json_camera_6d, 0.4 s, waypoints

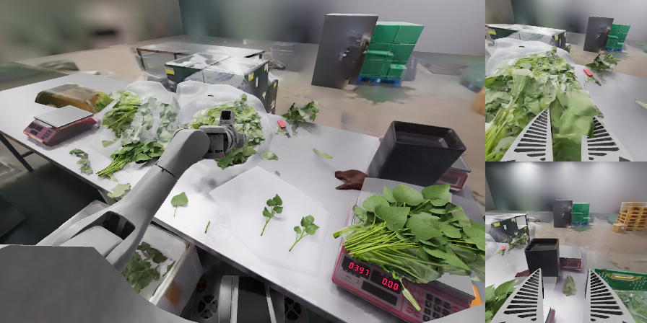R 684 63 305, 31 -29 91, 94 21 -26, 81. L -19 -105 838, 18 -15 97, 98 5 -18, 55. Base. Camera 659, 0 -78 -63
{"right": {"position": [0.684, 0.063, 0.305], "rotation": [0.116, -0.935, -0.335, 0.942, 0.210, -0.260], "gripper": 0.081}, "left": {"position": [-0.019, -0.105, 0.838], "rotation": [0.017, -0.987, -0.160, 0.983, 0.046, -0.179], "gripper": 0.055}, "base": [0.000, 0.000, 0.000]}

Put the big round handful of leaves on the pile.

{"right": {"position": [0.684, 0.063, 0.305], "rotation": [0.115, -0.936, -0.334, 0.942, 0.209, -0.262], "gripper": 0.082}, "left": {"position": [0.247, -0.084, 0.703], "rotation": [0.205, -0.923, -0.324, 0.734, 0.365, -0.573], "gripper": 0.015}, "base": [0.000, 0.000, 0.000]}
